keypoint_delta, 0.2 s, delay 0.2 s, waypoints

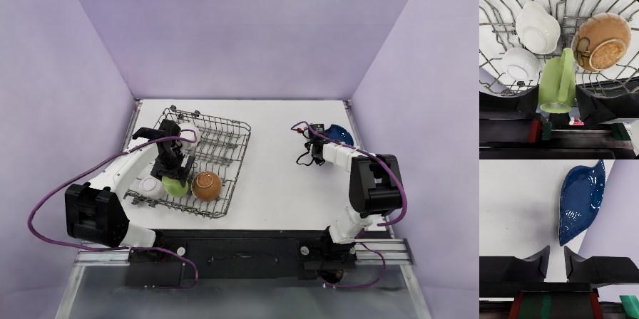R 374 797 490, 42 76 50, 77 -59 24, 34. L -244 733 342, 2 100 9, 97 0 -23, 79. Camera 857, 0 86 51, 100 0 0

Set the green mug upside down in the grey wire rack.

R500505508514491508505491503 L498502495478501486507499480
